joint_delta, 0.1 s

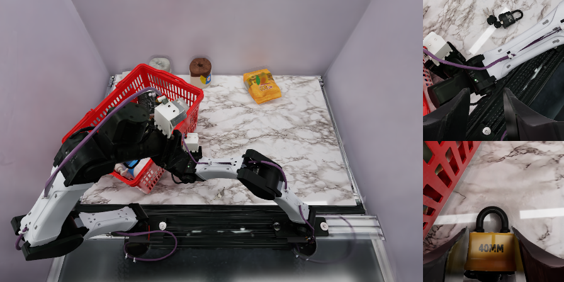R joints 69 131 92 -21 53 55, 290 119 19, 84 -2 -54, -2 -100 0, 47. L joints -50 61 99 -72 5 -8, 136 118 381, 47 -68 -57, -75 -65 16, 37. Camera -147 38 932, 49 -1 -87, 0 -100 1

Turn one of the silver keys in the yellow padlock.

R509439482441500521454 L500500500500500500499
